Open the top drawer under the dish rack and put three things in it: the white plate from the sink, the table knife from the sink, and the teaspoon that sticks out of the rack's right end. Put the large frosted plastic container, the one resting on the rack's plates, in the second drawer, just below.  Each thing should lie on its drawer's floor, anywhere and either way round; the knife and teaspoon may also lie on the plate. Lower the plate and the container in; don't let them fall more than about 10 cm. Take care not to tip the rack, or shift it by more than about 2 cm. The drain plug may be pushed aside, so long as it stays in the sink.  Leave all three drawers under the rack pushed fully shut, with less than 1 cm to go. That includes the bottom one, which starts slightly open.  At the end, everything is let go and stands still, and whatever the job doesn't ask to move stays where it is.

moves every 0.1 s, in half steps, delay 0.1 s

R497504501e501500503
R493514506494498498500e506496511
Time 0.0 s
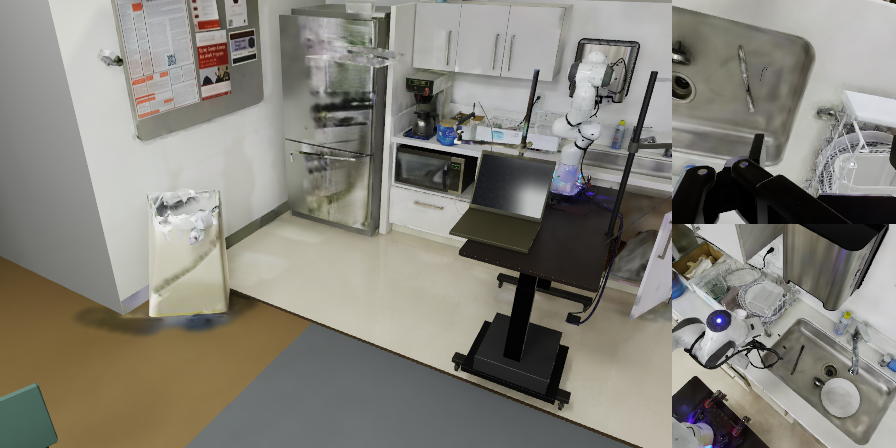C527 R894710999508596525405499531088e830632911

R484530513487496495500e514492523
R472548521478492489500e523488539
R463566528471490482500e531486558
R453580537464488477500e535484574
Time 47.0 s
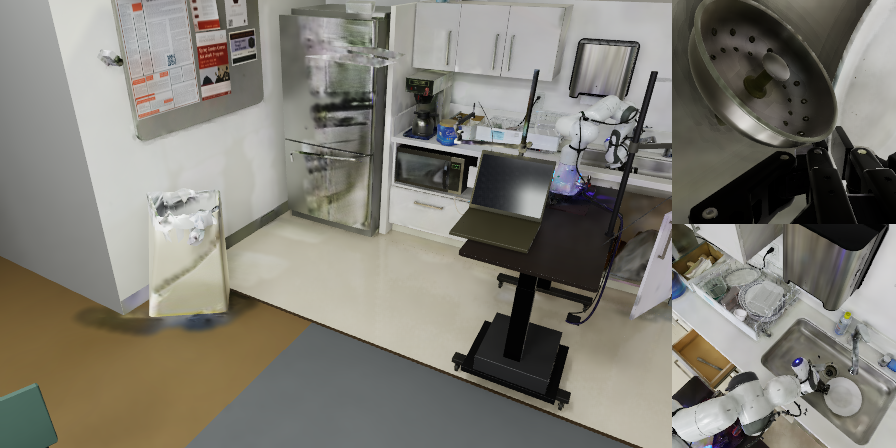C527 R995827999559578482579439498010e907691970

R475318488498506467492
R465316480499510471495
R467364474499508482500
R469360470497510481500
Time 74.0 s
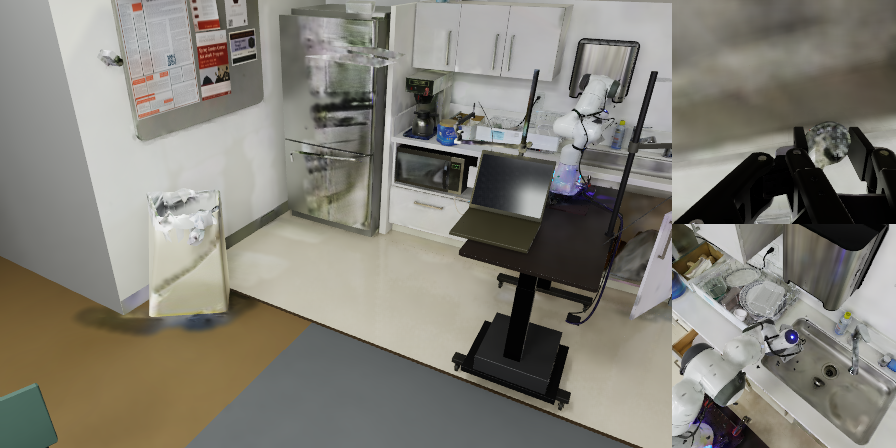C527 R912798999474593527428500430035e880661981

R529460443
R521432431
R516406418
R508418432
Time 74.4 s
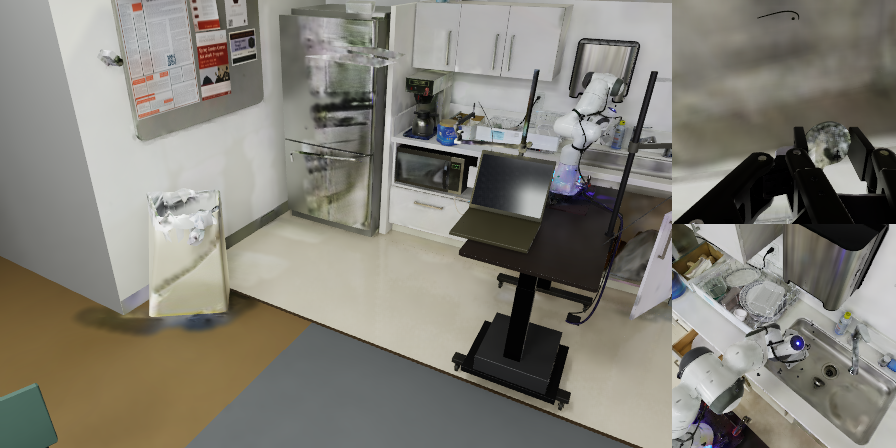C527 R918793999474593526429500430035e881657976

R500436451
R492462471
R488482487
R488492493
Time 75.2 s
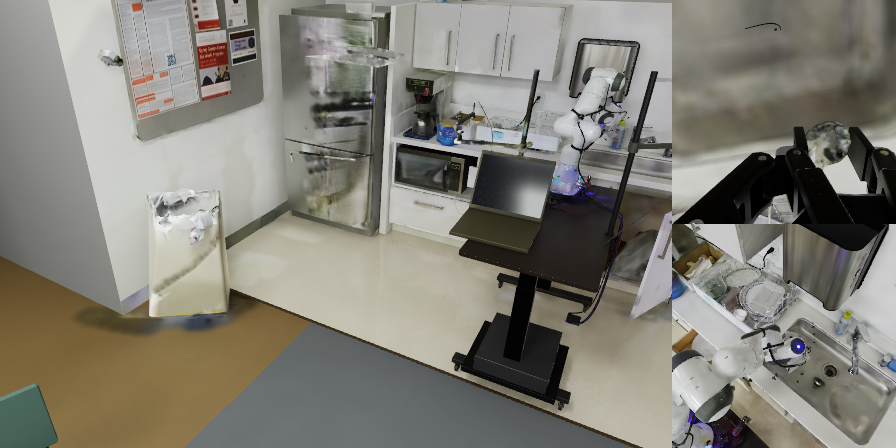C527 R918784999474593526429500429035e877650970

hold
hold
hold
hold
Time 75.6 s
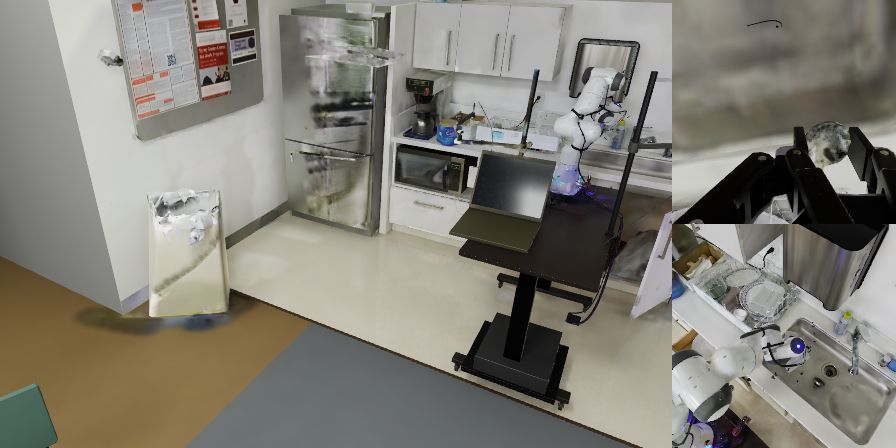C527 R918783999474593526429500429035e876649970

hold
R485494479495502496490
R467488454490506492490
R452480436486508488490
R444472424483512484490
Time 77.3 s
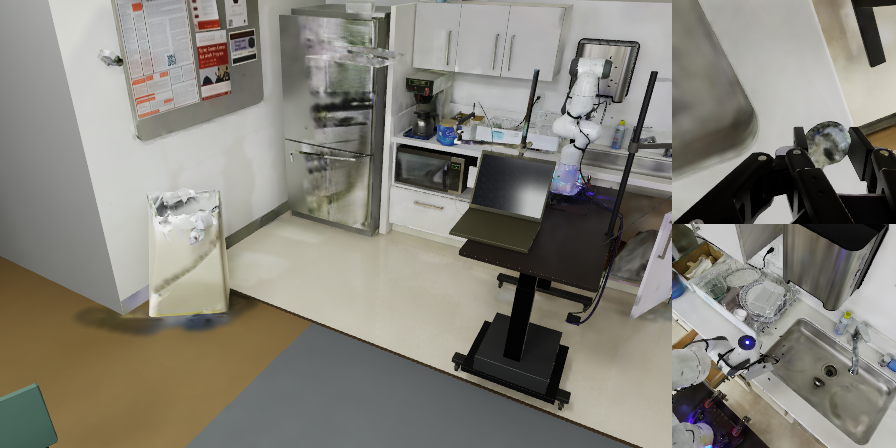C527 R884776999493600502418496443035e846631949

R415488481499512480490
R415488487499512480490
R415490496501512481490
R417492503502512484490
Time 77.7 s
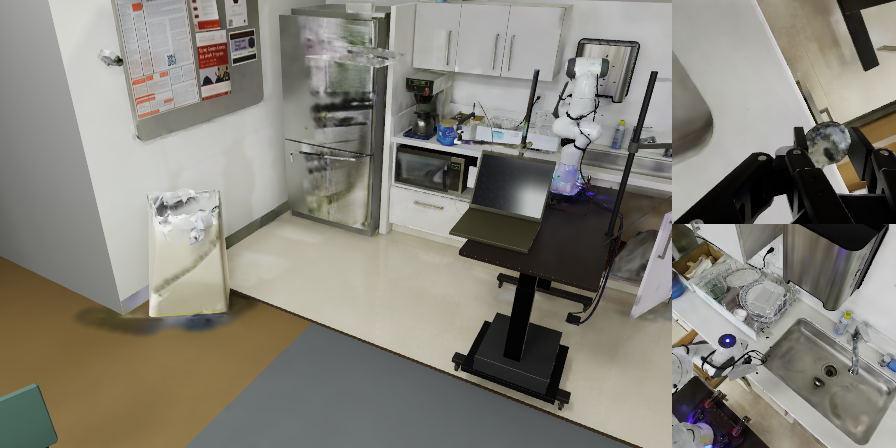C527 R870775999499600499415498447035e838630944

R418496512506512485490
R418500517506512485490
R416502522508512486490
R413504528510510487490
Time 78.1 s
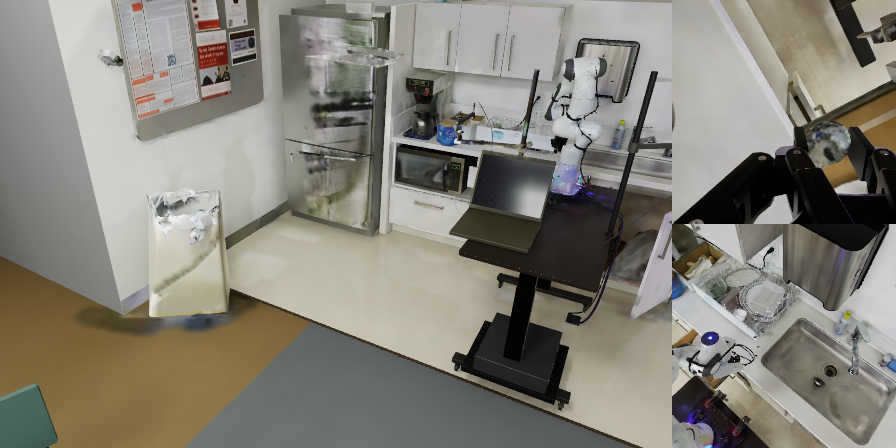C527 R856776999503600498412501453035e833630941

R414504532510510487490
R413506534511510489490
R410508537511510489490
R407510538512510492490
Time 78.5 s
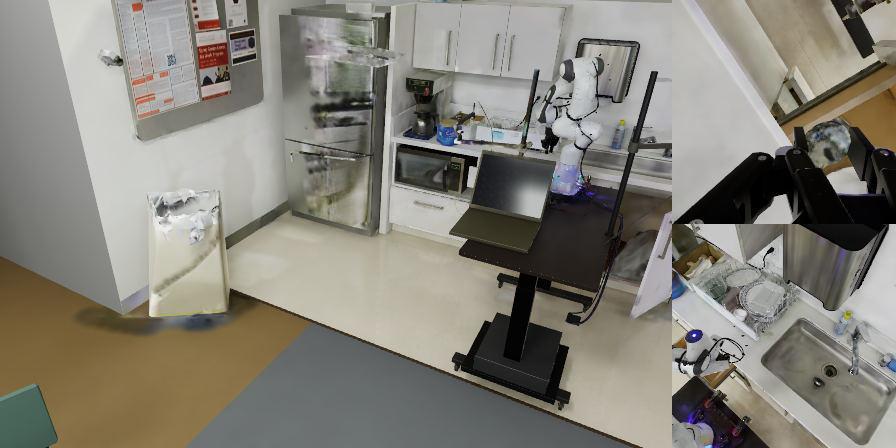C527 R843777999507600500410506457035e830630941

R404514541511510494490
R399514543510510496490
R396514549510510497490
R392514554510510497490
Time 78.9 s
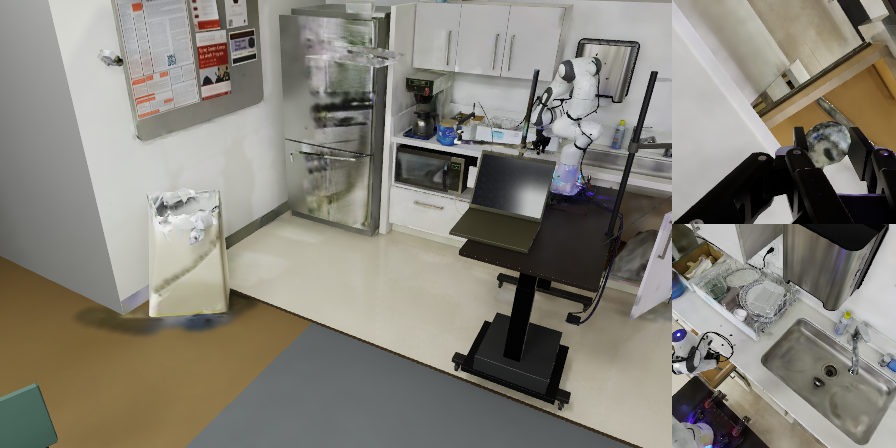C527 R831779999512599502408512462035e829630943

R392514556511510500490
R392516556510510502490
R390516555508510501490
R390516553508512501490
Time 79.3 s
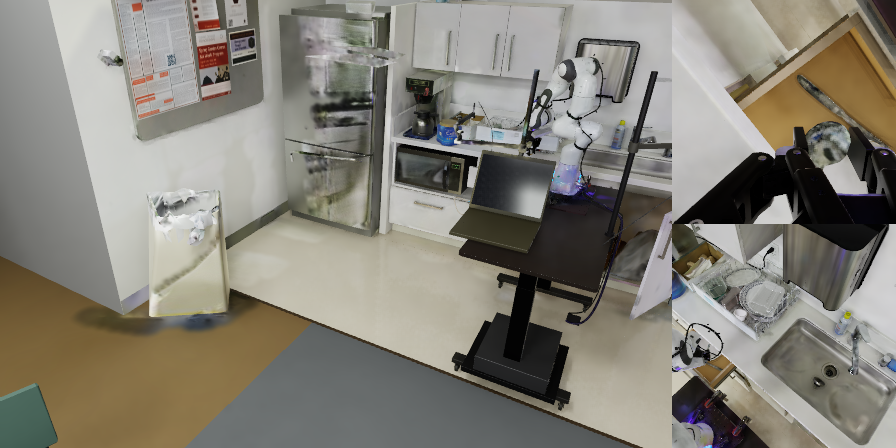C527 R818781999516599506408517466035e830631949

R386518553506512500490
R382520552507512503490
R383530550507510503490
R389540550507510503490
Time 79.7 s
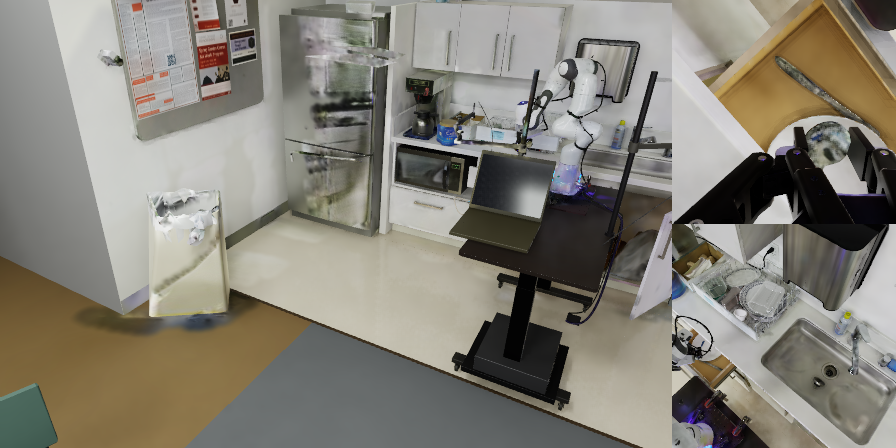C527 R805784999518598508406519471035e834634960

R403558549506510502490
R412572549506510502490
R428588546504508501490
R439598545503506503490
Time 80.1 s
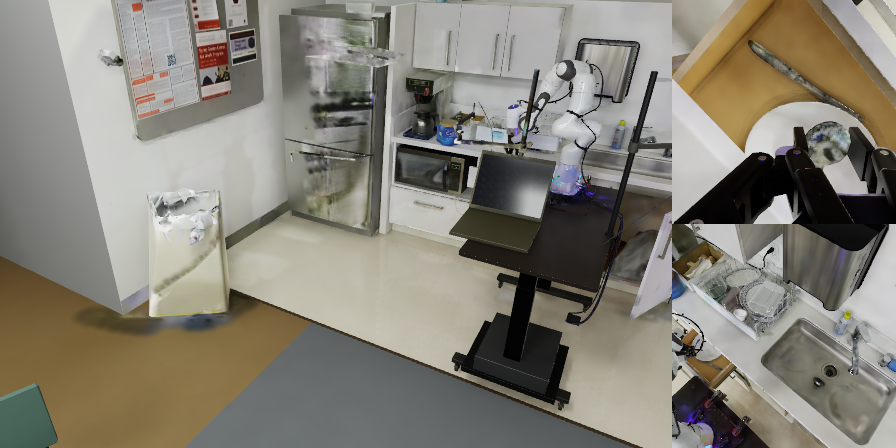C527 R794790999519598509406521474035e835640972

R454606544505504504490
R465608544505504504490
R472608549509502504490
R472606553513502505490
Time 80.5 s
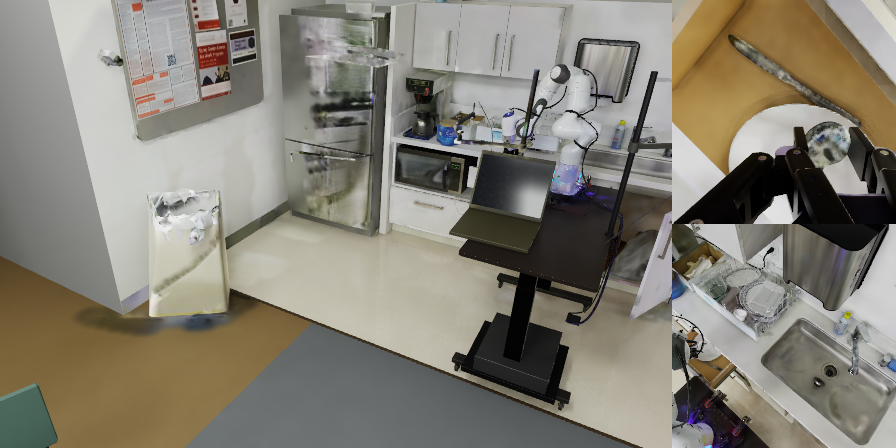C527 R791804999521597509406522476035e834649986

R472604560517500505490
R473604562519500506490
R469576550514500508490e490574558
R468572548514500508490e490570552
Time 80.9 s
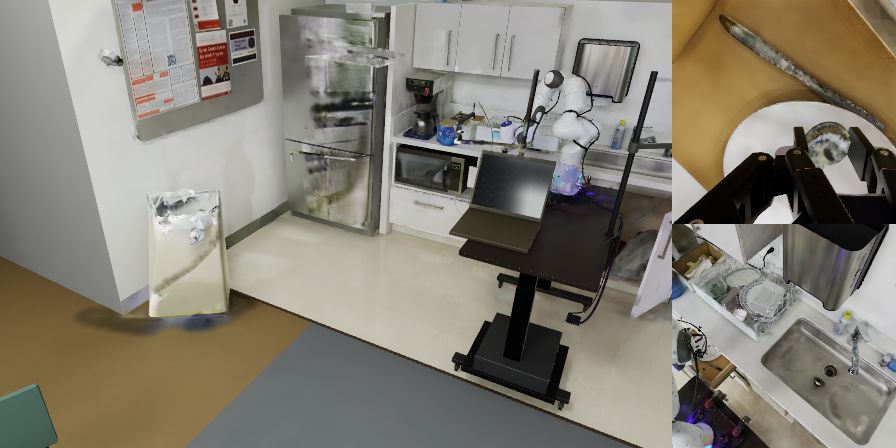C527 R793817999523596514406526477035e831659995

R468566548516500509490
R474562548517500507490
R473550536512500507490
R470546531512500509490
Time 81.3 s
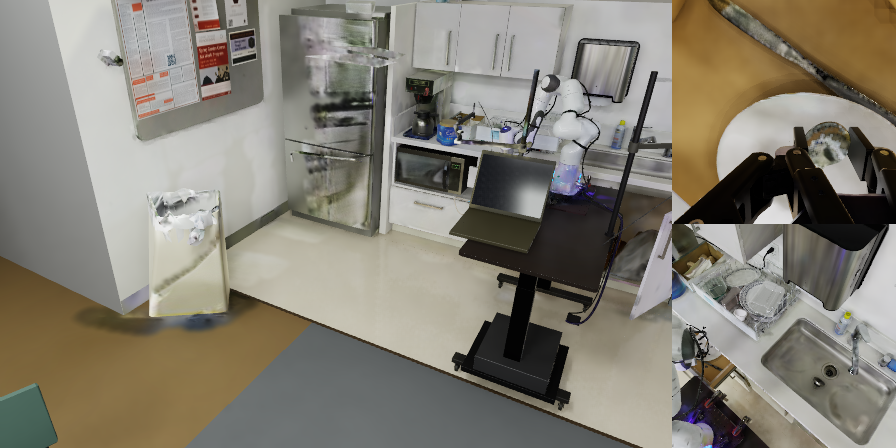C527 R794824999524595520406528478035e830665999

R469542529510498508490
R470540527510498508490
R471538525510500508490
R471536523510500508490
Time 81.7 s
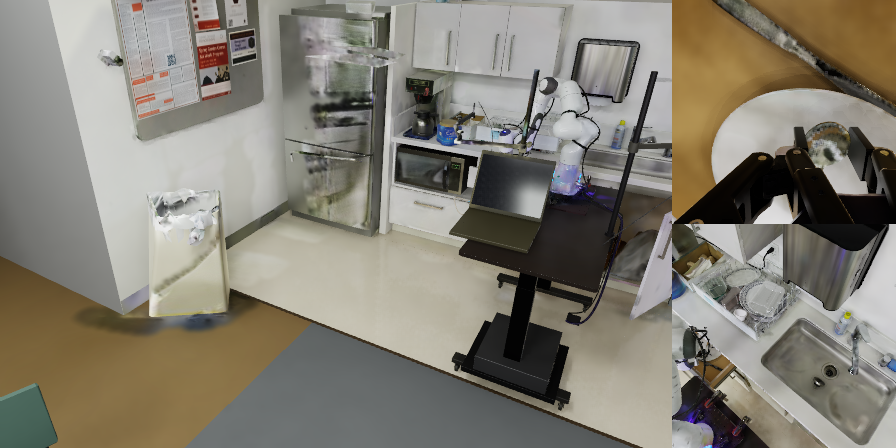C527 R794828999524594522407529478035e829669999

R472536521509500510490
R472534521507500509490
R471534519507498509490
R470530516505498509490
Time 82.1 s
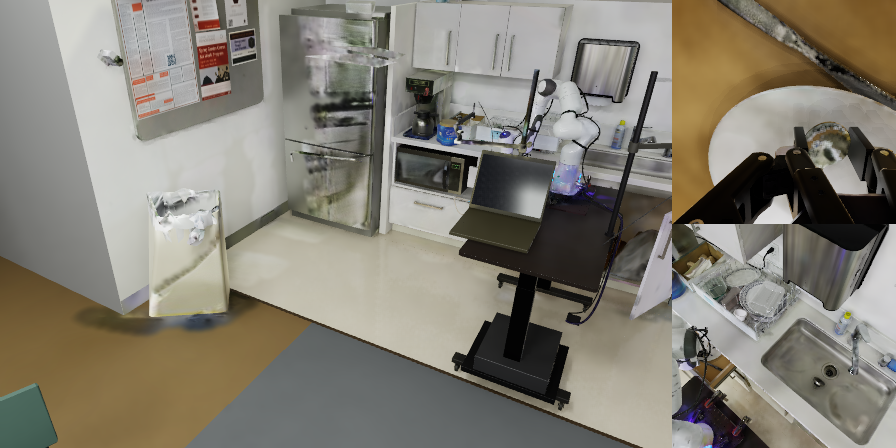C527 R794831999524594525407530479035e828672999

R469524513505498509490
R470520512505500509490
R470518510505500509490
R471516508505500509490
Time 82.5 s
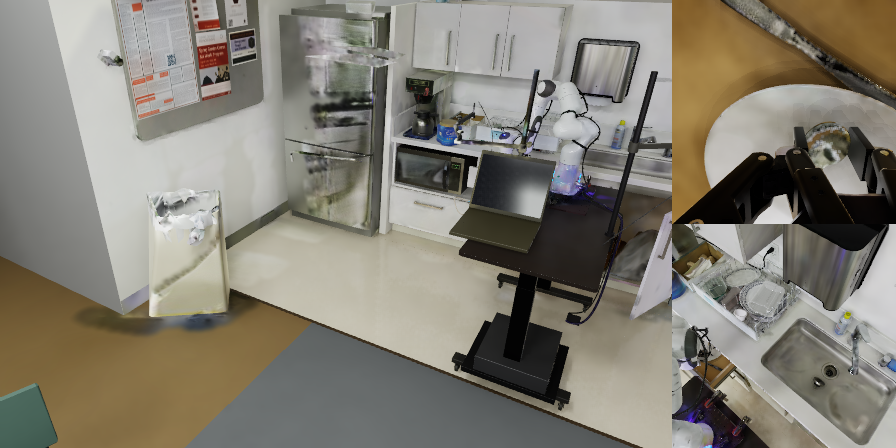C527 R794832999524594525407530479035e827673999

R471516508505500509490
R474514505503500508490
R481512503501500507490
R488506502
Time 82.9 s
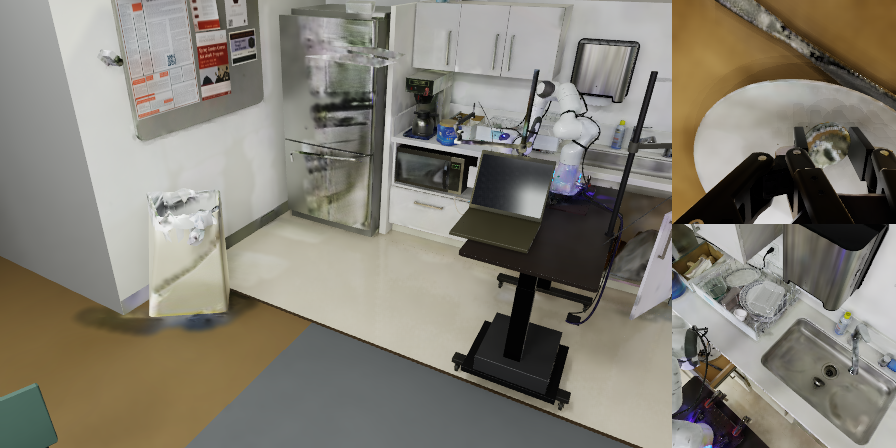C527 R791834999522594527406528480035e827675999

R495502502
hold
R502496501
R503496499
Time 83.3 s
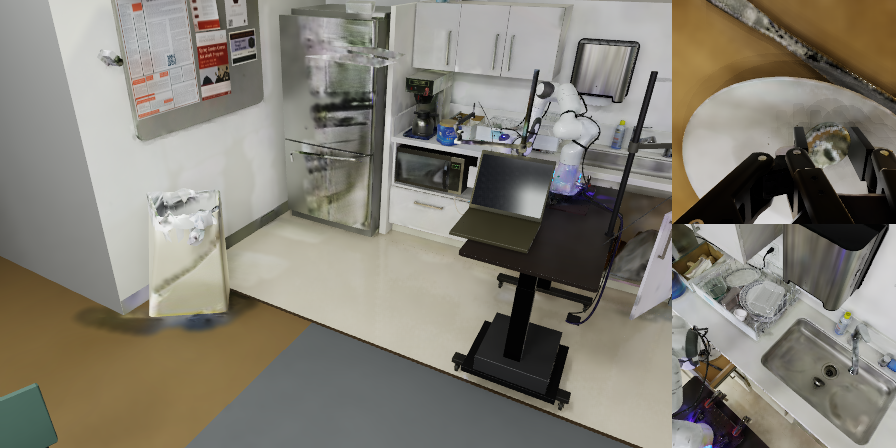C527 R790835999520594528406526480035e827676999

R505496498
R505496498
R505496498
R505496498
R503496497
R503496497
R501496496
R501496496
R501496496
R501496496498498499514
R501496496498498499509
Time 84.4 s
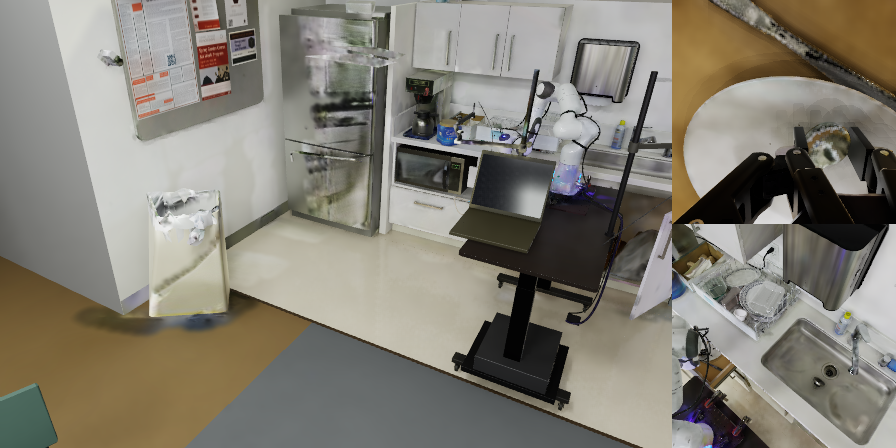C527 R790835999520594527406526480035e827676999

R501496498498498499509
hold
R490452487
R478406474
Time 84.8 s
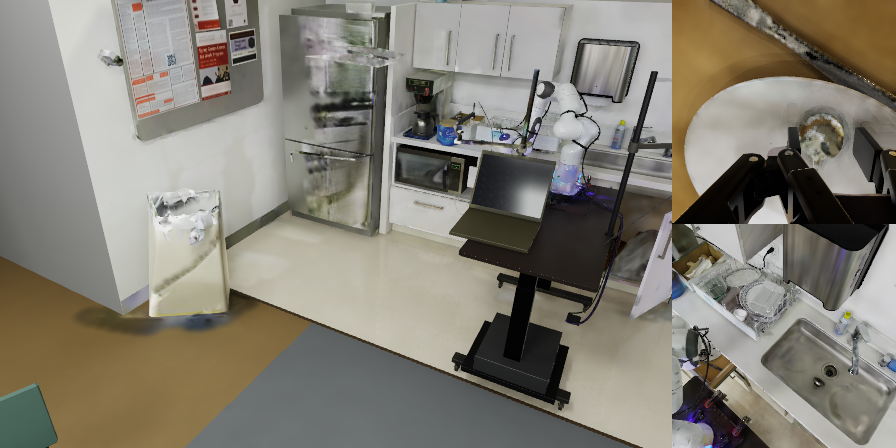C527 R790834999520594527406526479044e827674999

R468366461501500498500
R465342454502500494500
R456354444504494484500
R451376435506490474500
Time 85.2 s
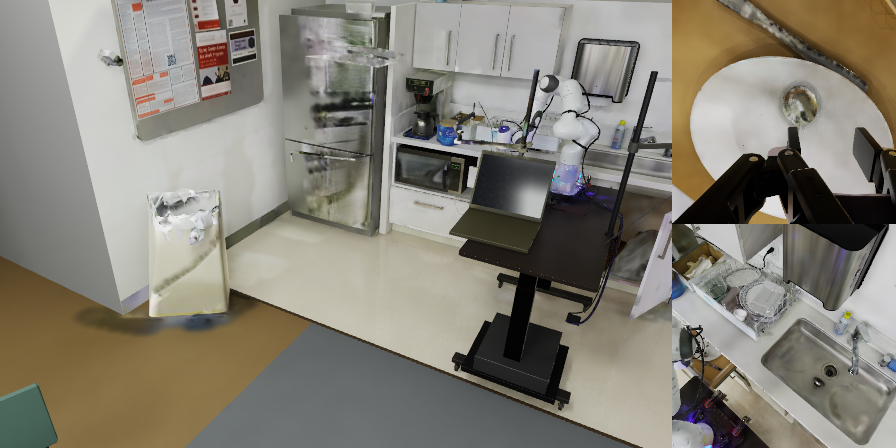C527 R783818999518594528406524478044e827664998

R445412433507486466500
R437440436509484462500
R431460442509484462500
R426470447508482464500
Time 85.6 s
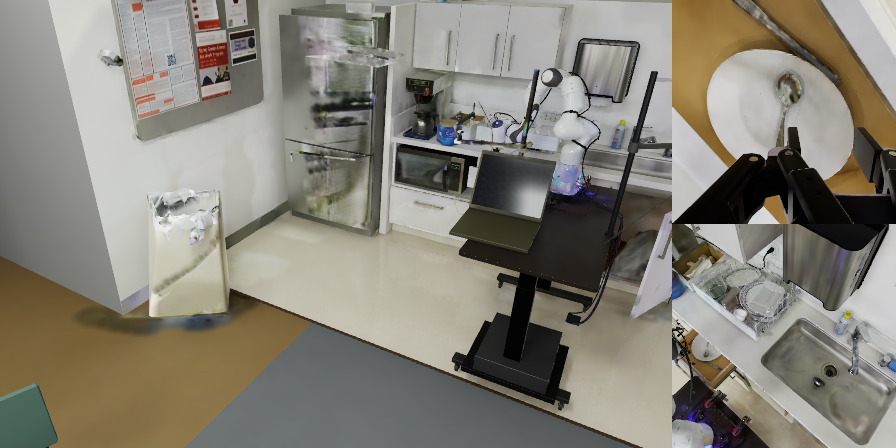C527 R774805999528590534412538471044e821654988

R422482454508480464500
R415490464508478464500
R410512471510474465500
R405534475509472467500
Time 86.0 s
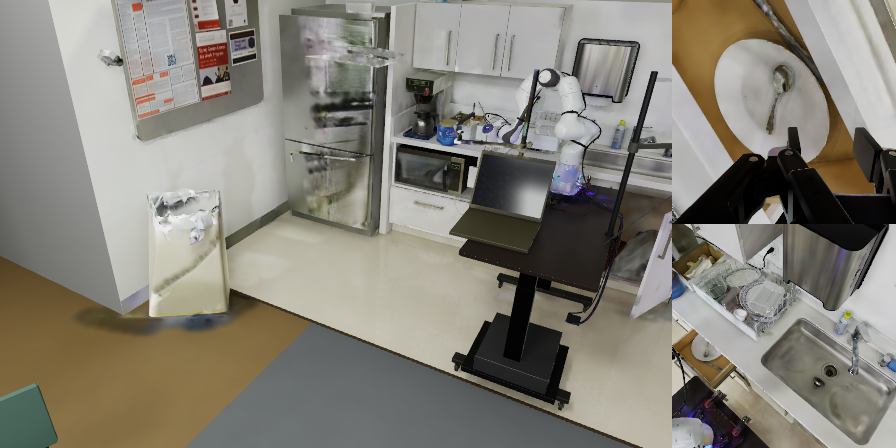C527 R764800999537582543424554463044e811654984

R405558479508470469500
R408572489508466469500
R414586500507468471500
R419594509509470473500
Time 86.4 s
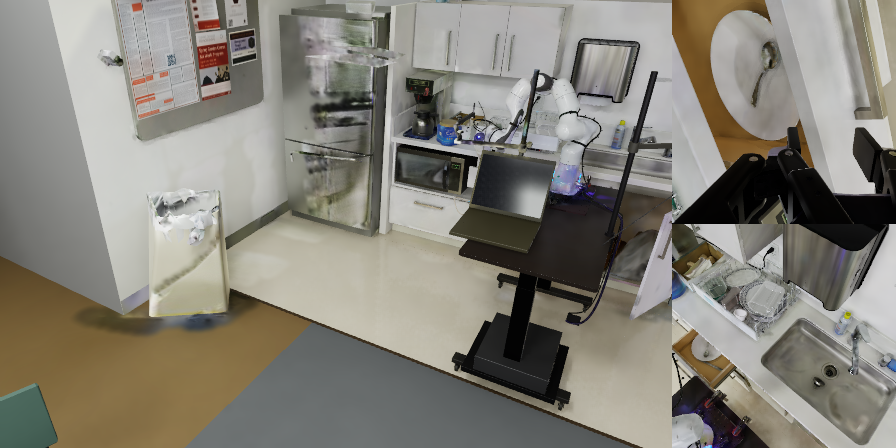C527 R752804999540574554440565454044e799661985

R428602519507474477500
R436608524506478479500
R445612530504482480500
R450614534503486482500
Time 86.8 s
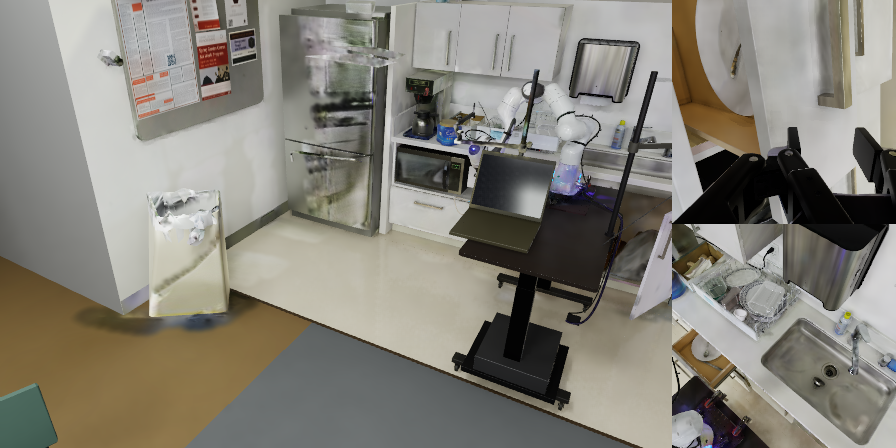C527 R744816999539569561454572448044e789674986

R455614538502486484500
R458614541504488484500
R477594551503490486500
R493574560504494489500
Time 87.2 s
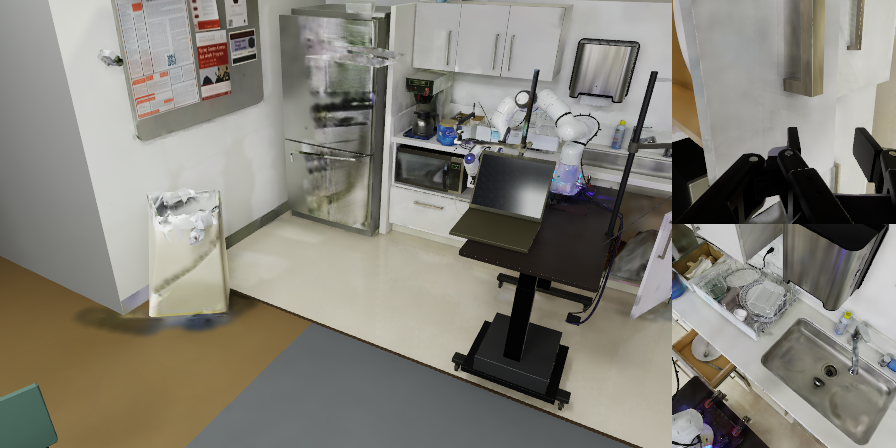C527 R739829999538567563462574444044e784686988

R503550557506496491500
R507532552504498495500
R509524547
R512522546
